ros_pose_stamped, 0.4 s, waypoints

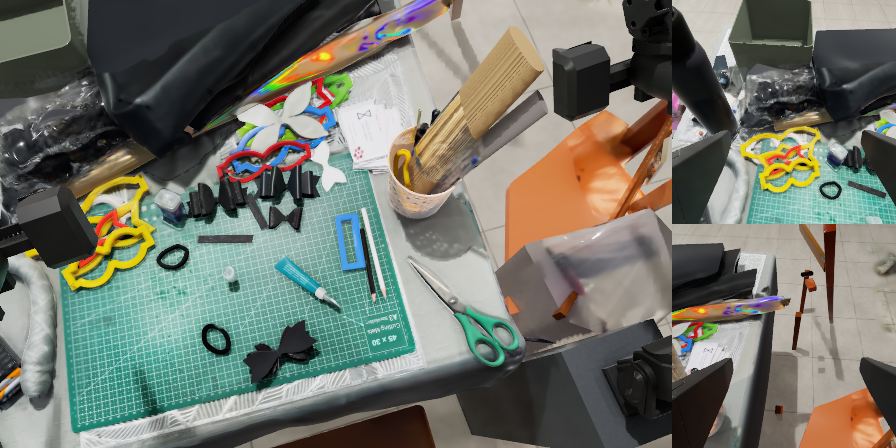R 350 -303 276, 77 2 -64, 3 -100 1, 86. L 360 315 281, 77 0 -64, 2 -100 2, 86. Camera 96 72 778, 30 -10 -95, -32 -95 0
right_pose: {position: {x: 0.3504, y: -0.3029, z: 0.2761}, orientation: {x: -0.906, y: -0.015, z: -0.423, w: 0.003}}
right_gripper: {position: 0.0859}
left_pose: {position: {x: 0.3595, y: 0.3150, z: 0.2811}, orientation: {x: 0.904, y: 0.014, z: 0.427, w: 0.004}}
left_gripper: {position: 0.0860}

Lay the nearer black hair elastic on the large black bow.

left_pose: {position: {x: 0.3398, y: 0.2936, z: 0.2478}, orientation: {x: 0.931, y: 0.050, z: 0.361, w: 0.004}}
left_gripper: {position: 0.0754}
